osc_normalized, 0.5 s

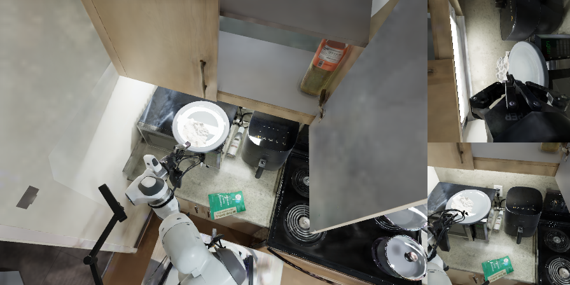R 452 233 410, 91 -37 -20, -17 9 -98, 4. Camera 17 -13 1474, 41 11 -91, 27 -96 0

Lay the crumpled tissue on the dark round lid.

[0.191, 0.136, -0.224, -0.023, 0.032, 0.122, 0.99]
